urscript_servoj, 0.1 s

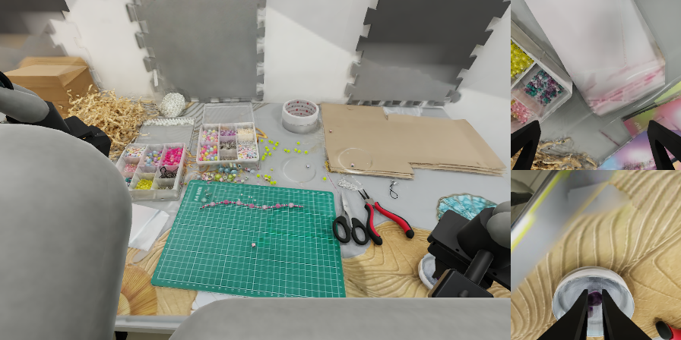R joints -124 97 -131 -134 -16 -14 -66, 217 -225 21, -1 1 -100, 73 68 0, 11. L joints -33 115 -29 -124 -2 -35 -65, 366 372 74, -1 0 -100, -76 65 1, 89. Torso joints 400. Base. Camera 66 61 404, 70 0 -72, 0 -100 1
servoj([-2.1559, 1.6968, -2.2779, -2.3378, -0.2824, -0.2441, -1.1550]) # right
rq_move(223) # right
servoj([-0.5767, 2.0030, -0.5135, -2.1708, -0.0397, -0.6084, -1.1341]) # left
rq_move(3) # left
set_torso([0.400])
set_base([0.000, 0.000, 0.0000])

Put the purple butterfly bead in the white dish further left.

servoj([-2.1555, 1.6968, -2.2779, -2.3376, -0.2876, -0.2412, -1.1550]) # right
rq_move(255) # right
